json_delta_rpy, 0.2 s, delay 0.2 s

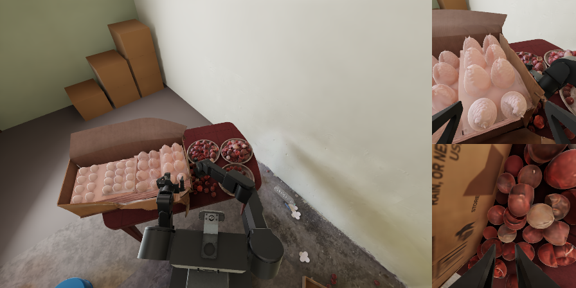R 503 137 57, -5 31 -95, 60 -75 -28, 23. L 364 247 284, 93 2 -36, 3 -100 1, 99. Camera -110 -20 1204, 63 4 -78, 7 -100 1

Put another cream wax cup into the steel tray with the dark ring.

{"right": {"position": {"x": -1.5, "y": 1.8, "z": -7.2}, "grip": 0.35}}
